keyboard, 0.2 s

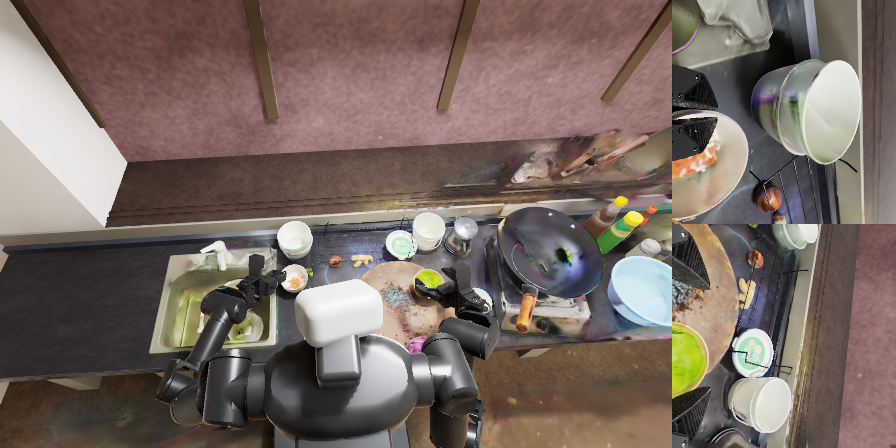R 295 1100 551, -30 55 78, 94 0 35, 92. L -224 1288 650, 38 63 68, 92 -17 -36, 6. Camera 1353, -1 83 56, 100 1 0

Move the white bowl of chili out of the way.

L> f9 x6
